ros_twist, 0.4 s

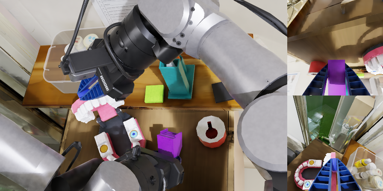R 427 135 159, -25 78 -57, 83 48 29, 10. L 349 -15 13, 53 -12 -84, 22 98 0, 36. Camera 151 -195 717, 42 31 -85, 14 -95 -28

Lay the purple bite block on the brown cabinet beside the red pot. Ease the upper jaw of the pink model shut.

right_twist: {linear: {x: 0.000, y: 0.000, z: 0.000}, angular: {x: 0.00, y: 0.00, z: 0.00}}
right_gripper: {position: 0.000}
left_twist: {linear: {x: -0.001, y: -0.009, z: -0.023}, angular: {x: -0.01, y: -0.01, z: -0.06}}
left_gripper: {position: 0.000}
